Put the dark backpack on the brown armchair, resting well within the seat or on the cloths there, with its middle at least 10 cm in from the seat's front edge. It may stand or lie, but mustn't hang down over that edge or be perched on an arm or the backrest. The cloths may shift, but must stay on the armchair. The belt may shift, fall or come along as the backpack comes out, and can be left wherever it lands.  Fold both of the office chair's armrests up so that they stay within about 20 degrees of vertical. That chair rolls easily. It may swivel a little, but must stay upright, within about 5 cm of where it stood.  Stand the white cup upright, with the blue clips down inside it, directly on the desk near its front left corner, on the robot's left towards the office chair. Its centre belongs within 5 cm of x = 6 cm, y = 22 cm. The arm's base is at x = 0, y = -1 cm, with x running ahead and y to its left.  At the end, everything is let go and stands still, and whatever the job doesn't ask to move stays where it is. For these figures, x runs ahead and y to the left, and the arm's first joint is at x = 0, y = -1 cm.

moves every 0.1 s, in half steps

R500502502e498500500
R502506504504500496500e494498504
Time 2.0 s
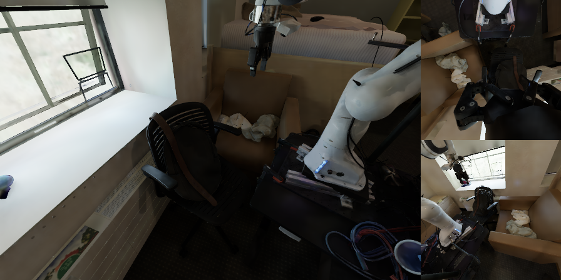C540 R552561422504600501439504421088e648478356

R503512510507498489500e487494509
R503520518513496483500e477490516
R504528526518494477500e466486523
R500534532524494470500e454484531
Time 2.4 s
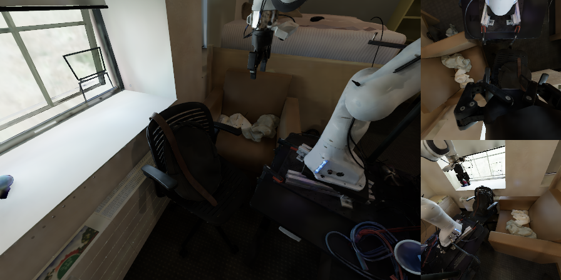C540 R553564425511599507441512420088e646477357

R495536538528492468500e443482538
R487536545534490465500e433480543
R478536552537488463500e421480548
R468536556541484463500e411482551
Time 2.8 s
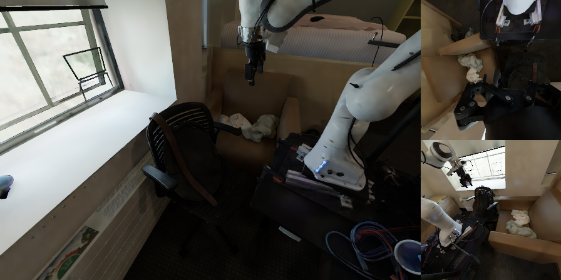C540 R554570429526594521449531420088e639475361

R456536557545478463500e401486551
R442538556550474464500e393490552
R426538553552468468500e387496550
R407540547552464472500e381502549
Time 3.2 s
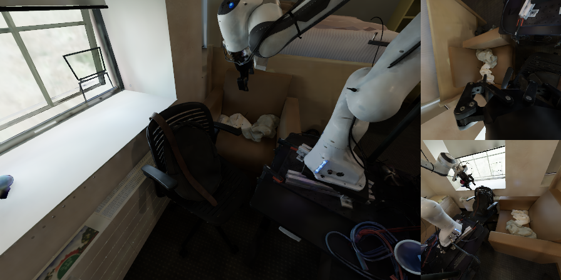C540 R547576438538578549472561426088e624474368

R390542538552458476500e377510547
R371546525553454480500e373516543
R356552508549448486500e371524539
R343562489547444491500e368532536
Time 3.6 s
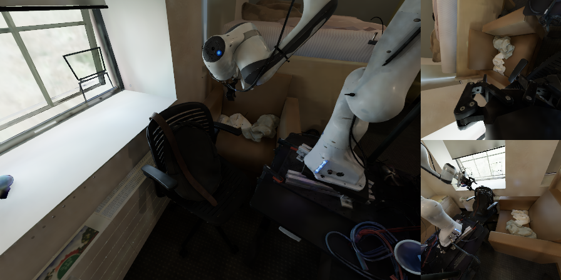C540 R533581442532560573494579439088e610475374

R331570470542440497500e370540529
R326580446536436501500e371548525
R324588424530432506500e375554519
R326598400525430508500e379560513
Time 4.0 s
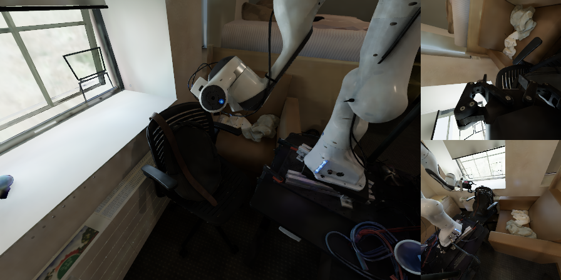C540 R507594433500541591516590459088e591482377

R333606380519430513500e384566508
R344612361511432513500e390570502
R356614344505432516500e396574500
R374614333499434516500e405574495
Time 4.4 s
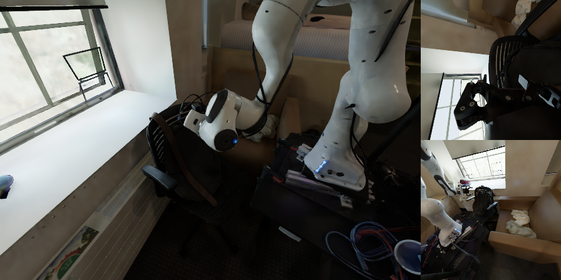C540 R485610412465535587524593472088e576491377

R391612325493438517500e413574492
R409608322489442517500e421574490
R427602323487446515500e429572487
R442594330485450515500e439568486
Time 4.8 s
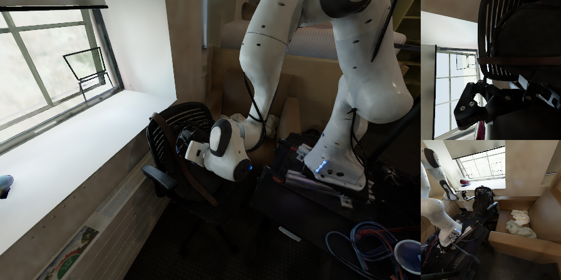C540 R472627385438536569527593475088e565501376

R456586341483456513500e447564486
R468574356483462511500e455558485
R477560373485468511500e463550487
R484548395485472509500e471542488
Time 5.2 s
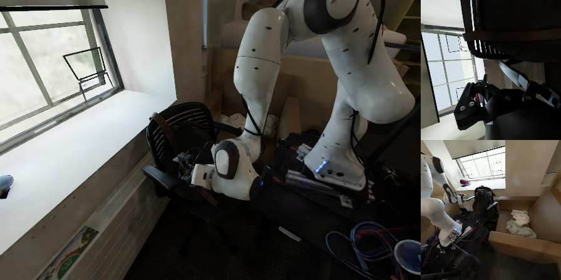C540 R469638363424539552529592473088e558509374

R488534419489480509500e479532491
R490520447490486507500e485522493
R490508469494492506500e492512495
R491498485496496506500
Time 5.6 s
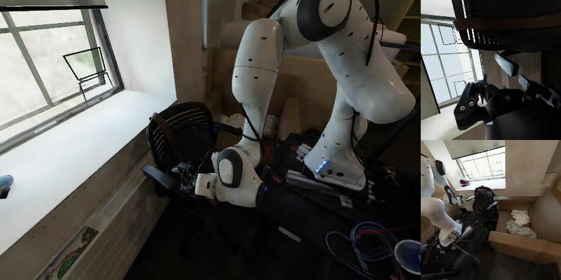C540 R468643355420540545529591472088e556512373

R491494491498498506500
R493494492498498506500
R493494492498498506500
R493494492
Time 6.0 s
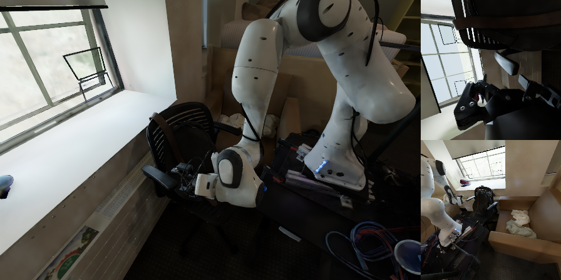C540 R468642355420539545529591472088e556512373

R496496494
R496496498
hold
hold
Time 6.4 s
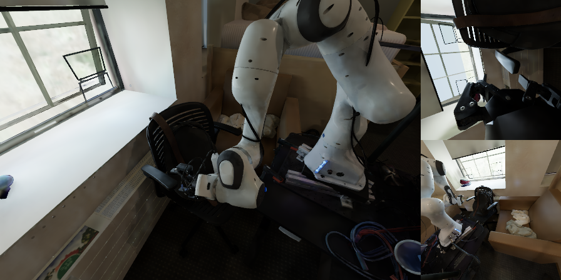C540 R468642354419538544527592471088e556513373

hold
hold
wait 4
R504530498507500508487
R506558496515500517487
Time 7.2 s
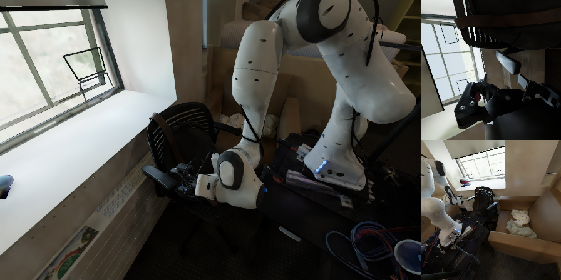C540 R467642355418535545525593473081e555514372

R508562495515500517490
R503576492518502521488
R496576496520504525488
R471562514518504523487
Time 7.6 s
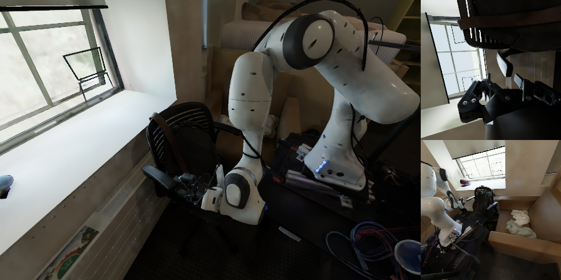C540 R469650354415523547516597481069e550525366

R454556531515504517493
R437546547509504509500
R426536559504504504500
R428528559502502502495
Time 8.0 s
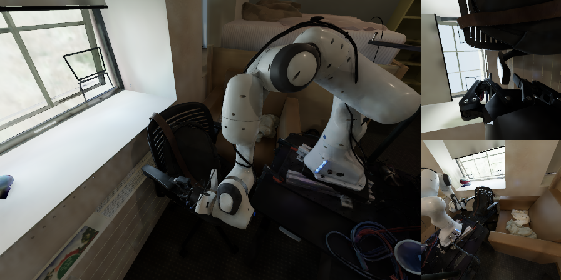C540 R460657360413512549506599488062e546538364

R434528555500502496495
R453526542498502494492
R470526530498504494500
R489520515499502492493
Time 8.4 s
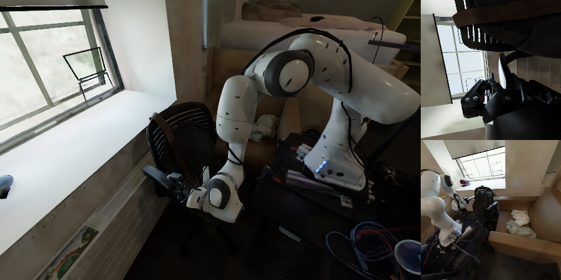C540 R453658365413510549505599488053e545541365

R500516506499502492500
R504514504499502492460
R504512504499502492460
R504510504499502492460
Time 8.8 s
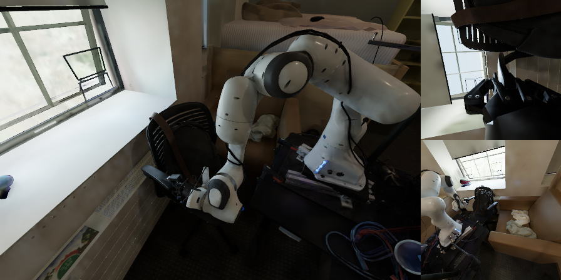C540 R453660365413511549506599487032e545541366

R502508504499502492464
R500500506502502496472
R500500506502502496472
R500500506502502496472
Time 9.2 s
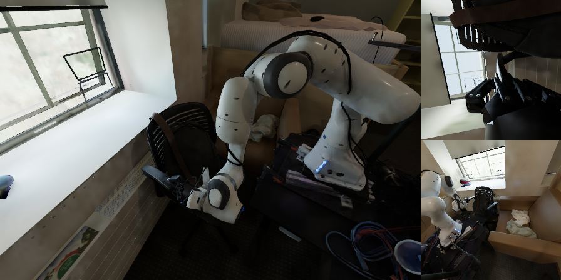C540 R453660365413512549506599487028e545542366

R500500506
R500500506
R502500506
R502500504
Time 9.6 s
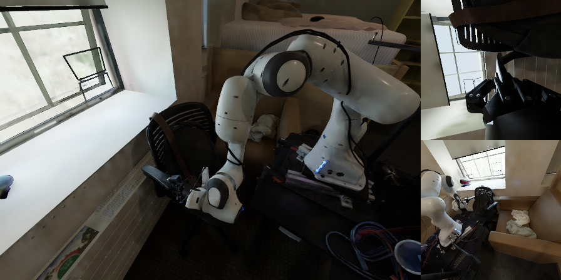C540 R453660365414513549507599487028e545542367

R502496504500500496490
R504494504497500492490
R502488504493500488490
R502480506491500487490
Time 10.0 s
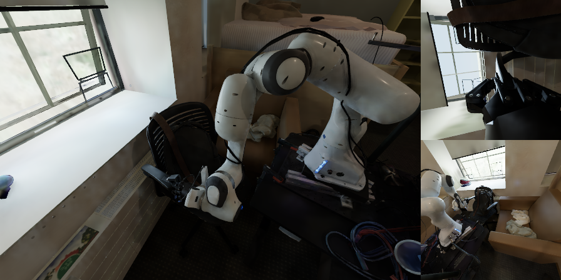C540 R452660366414516549510598486027e545540369

R500466506485498481490
R501452508480498477490
R497444512474496472490
R493438515472496468490
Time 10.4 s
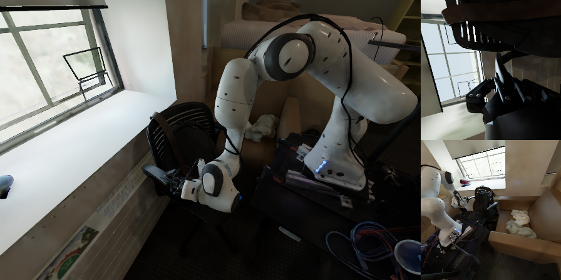C540 R451656367416528547519596478027e547532374

R491438515470496468490
R491440515472494468490
R489444515472494468490
R487446517472496468490
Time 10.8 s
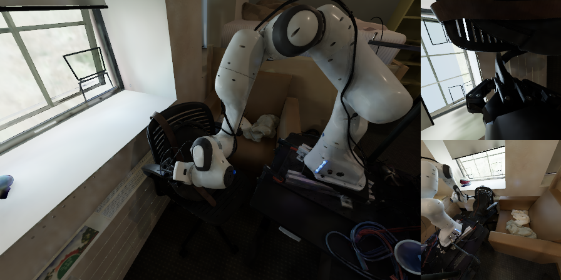C540 R448649370421546540534588466027e552521382

R485448517472496468490
R483450519474498468490
R481454521476498472490
R480456524476500474490
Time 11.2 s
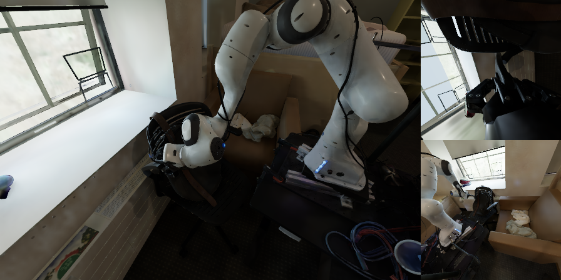C540 R445643373428562532547577457027e556515388

R476458524476500474490
R474458526478500476490
R472460528476500476490
R470460530478502478490
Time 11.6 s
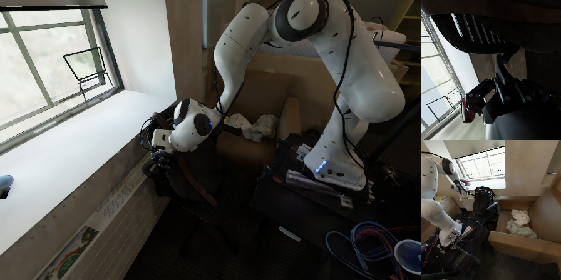C540 R442639377436573525556567451027e557514392

R466462531476502476490
R462464533476502476490
R460466535474502476490
R458468535474502474490
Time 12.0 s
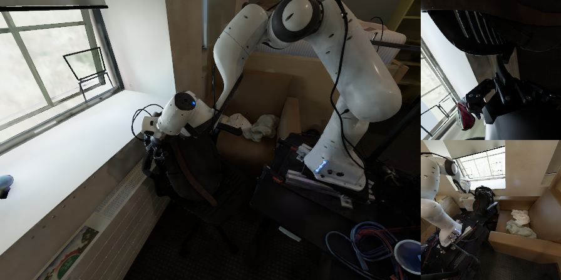C540 R437635381448584515566550445028e558517398

R458470535472502474490
R456472535472502472490
R456476535472502470490
R454480533470504468490
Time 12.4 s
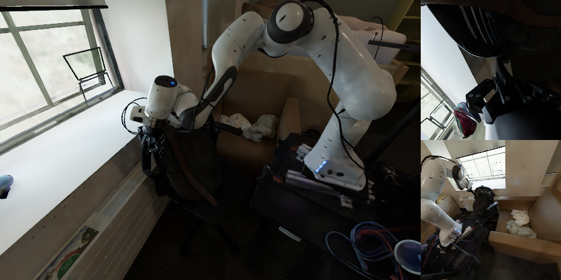C540 R432633387461592503573533440028e559523406

R456482529472504470490
R460484525472504470490
R465488519476504474490
R471488512476504476490
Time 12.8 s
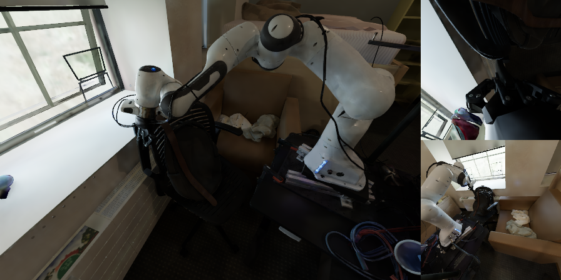C540 R427632391472596493576518438028e557533409

R476490508480504477490
R478490504480504477490
R486490497485504483534
R491490491487502487534
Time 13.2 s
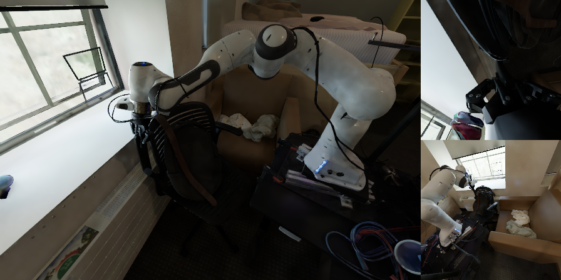C540 R424632394479597488577509437032e554539408

R497490486491502491534
R499498482493504492526
R502510476493506492517
R504518474493506492507
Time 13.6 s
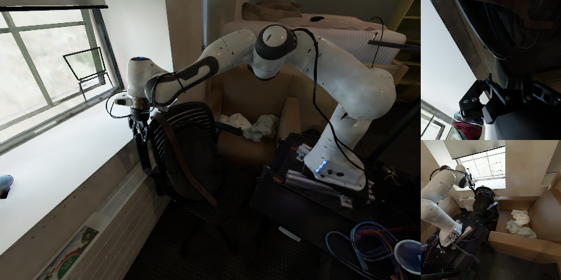C540 R424629395480597485578506437062e554540407

R500516476496506494500
R499512486498504496500
R498506496
R498502504
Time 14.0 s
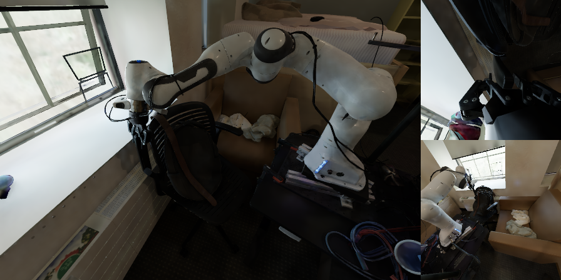C540 R424631391482597483578504437062e552542406

R499498508
R500498506
hold
R506464500
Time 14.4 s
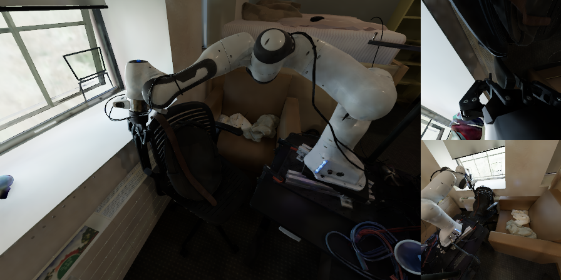C540 R424631392482597484577504436062e552541406

R510426497
R516392497
R522368496
R528360498
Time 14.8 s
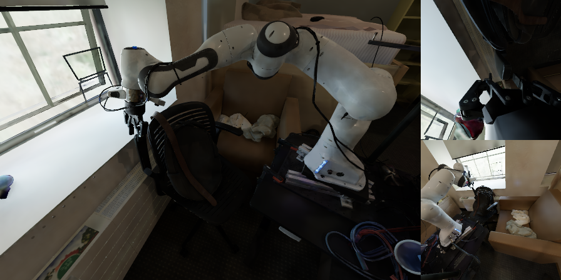C540 R423618392481597484576504435062e553536405

R534366500
R534410500
R532450500
R528486498
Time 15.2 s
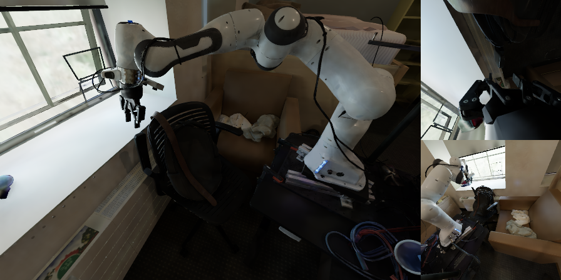C540 R424603392481597485576505435062e556529405

R524502496
R520504497
R518500499
R514496499
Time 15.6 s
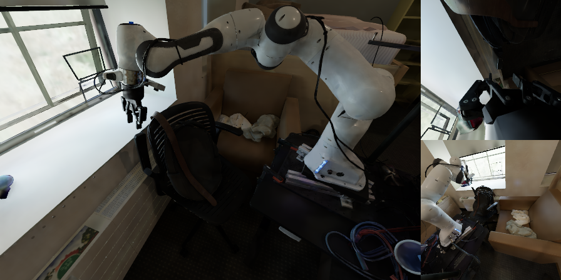C540 R426604392482597484576503435062e557528406

R510494499
R506494498
R500496498
R496500498
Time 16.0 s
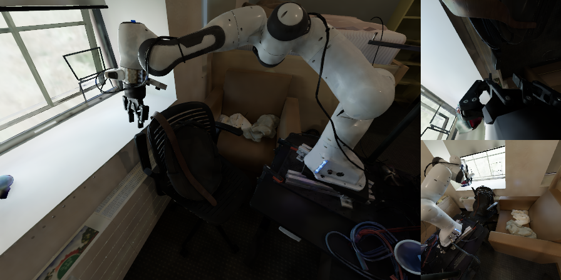C540 R427603392483597484577503436062e558527408

R496502500
R494502502
R496502504
R496502504
R496502504
R496502502
R496502502
R496502502
R500508504502500498500e498502496
R513524513502498494500e498500494
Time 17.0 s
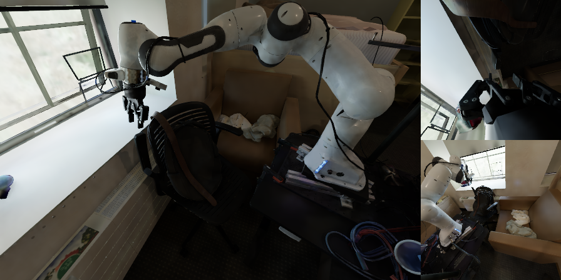C540 R427604392482597484577503436062e558526408

R534544524503496486500e497494490
R557564538503492480500e499486486
R580572552502488474500e501476482
R598566573500488470500e507464479
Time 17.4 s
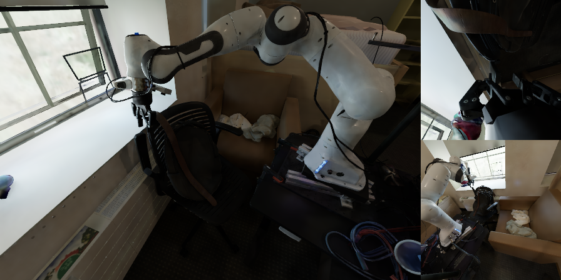C540 R434615399491599485577497436062e558526407

R611550594500490470500e511454479
R616526610496492472500e517444479
R617502620494496478500e521438478
R611480620491500485500e524434478
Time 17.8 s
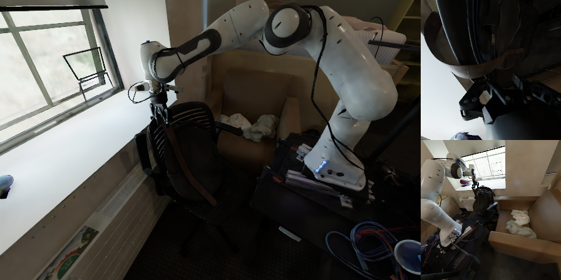C540 R449622420503599485575487435062e559521406

R602460613489502491500e528434478
R591448598488504495500e528436478
R576444577488504501500e526442478
R558450548488502503500e522452478
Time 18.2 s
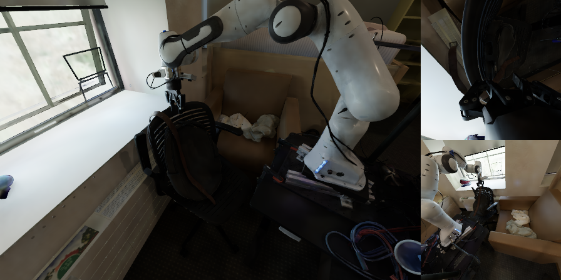C540 R461617440504598482570485431062e563515405

R539464513490496503500e515464481
R523480482492492501500e507476481
R509492461492490501500
R503500454492490499500
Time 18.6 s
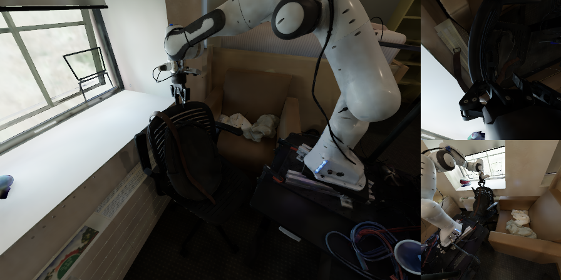C540 R466612447502598481568485429062e565511404

R501500454492490501500
R499500458492490501500
R499498462492490501500
R500498468494492500500
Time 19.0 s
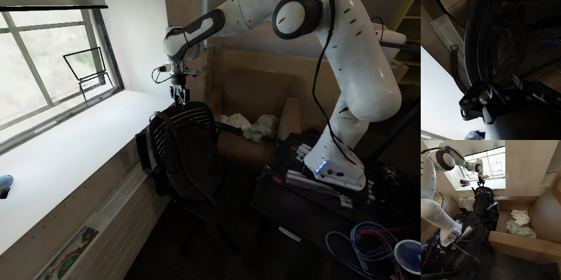C540 R466612444502598479570484430062e565510403

R501498480496494500500
R503498490
R504498498
hold
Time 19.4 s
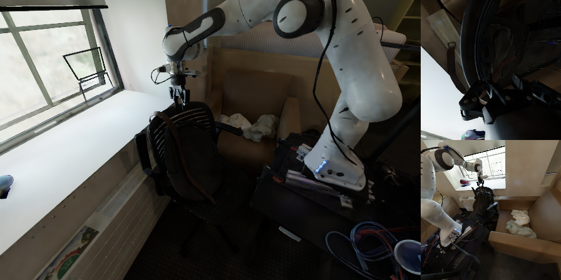C540 R466612441503598478572483432062e565510402

hold
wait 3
R505528512
R514554523
R512556523
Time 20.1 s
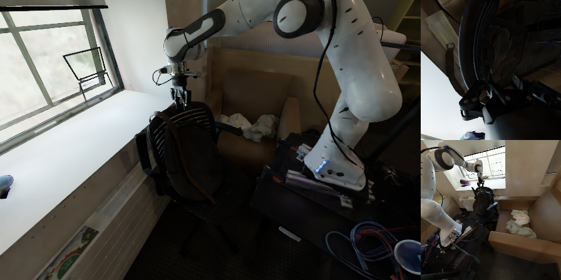C540 R468614442504597478571482432062e565510403

R510572533500500502493
R509582537500500504493
R502568532500500504495
R502576534
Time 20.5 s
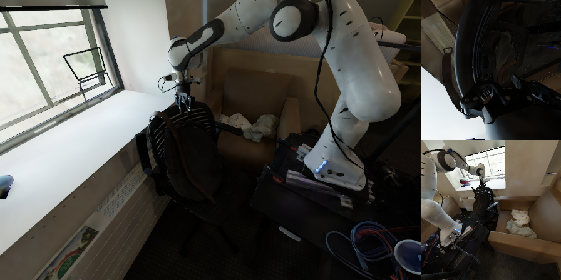C540 R472624446505597477571481433055e564513405

R502576534
R498566530
R496566524
R493560517
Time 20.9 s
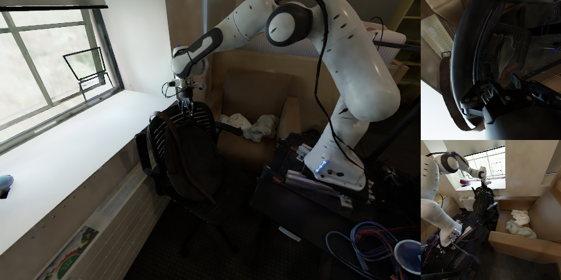C540 R474632449505597477571481433055e563516407

R491556513
R489542509
R486538507
R486534507
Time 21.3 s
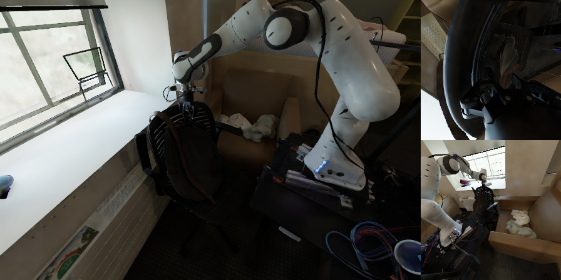C540 R475637449505597477571481433055e562518408

R484534507
R486534505
R486534505
R484532503
